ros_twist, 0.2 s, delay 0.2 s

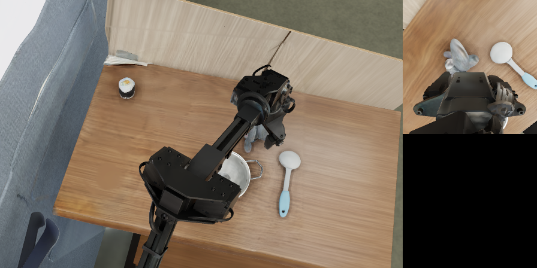R 407 -130 67, 0 -1 -100, -71 -70 1, 55. Camera 7 -114 883, 41 10 -91, 23 -97 0

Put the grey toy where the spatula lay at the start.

twist: {linear: {x: 0.018, y: 0.017, z: -0.014}, angular: {x: 0.00, y: -0.01, z: -0.18}}
gripper: {position: 0.056}
